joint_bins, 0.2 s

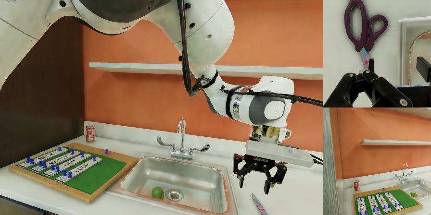R joints -60 38 11 -92 -5 129 -49, 447 -529 215, 2 3 -100, 1 100 3, 63. Camera -78 -368 532, 95 28 -16, 29 -96 5

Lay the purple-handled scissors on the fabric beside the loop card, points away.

128 137 126 141 129 125 128 194
